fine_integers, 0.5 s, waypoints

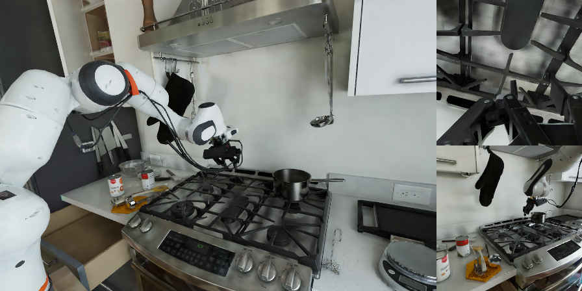R 787 15 190, 42 1 -91, -32 94 -14, 43. Camera -3 -559 546, 75 61 -24, 62 -78 -7
78707,1525,19014,-4881,26671,-901,4275

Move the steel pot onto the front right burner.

85080,-16264,20412,-3415,25261,-1231,4228
